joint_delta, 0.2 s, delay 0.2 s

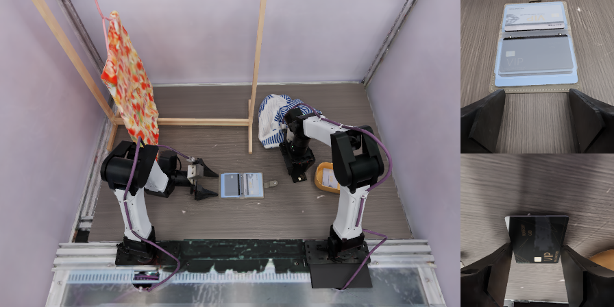R joints 16 114 74 -50 0 4, 303 -215 14, -1 -1 -100, 21 -98 0, 53. L joints -12 113 25 49 74 40, 245 92 18, 1 -98 -18, -100 0 -2, 71. Camera -169 20 968, 50 1 -87, -1 -100 -2

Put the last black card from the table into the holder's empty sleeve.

R591478557431488627489 L499496497492487500499
